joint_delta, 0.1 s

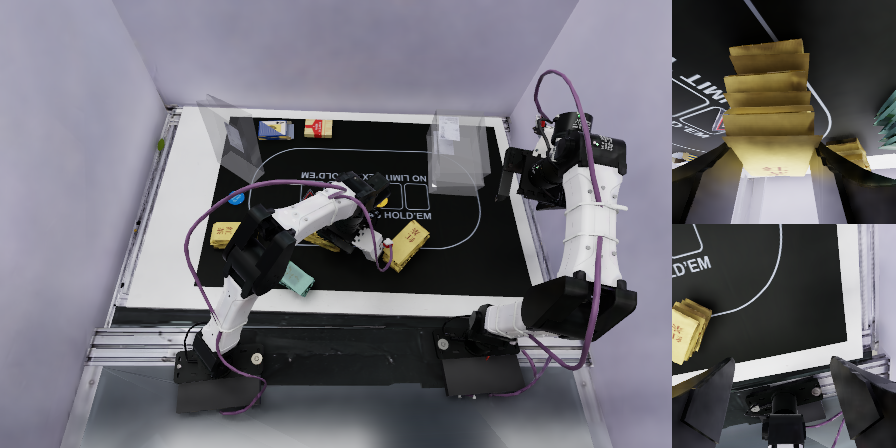R joints -18 80 89 -76 -1 0, 254 -389 252, 39 -12 -91, -31 -95 -1, 86. L joints -52 124 102 -68 -10 75, 307 30 76, 15 13 -98, -81 59 -4, 54. Camera -147 67 933, 48 -6 -88, -8 -100 2

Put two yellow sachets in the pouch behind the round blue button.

R500500500500500500501 L500501506488501501481
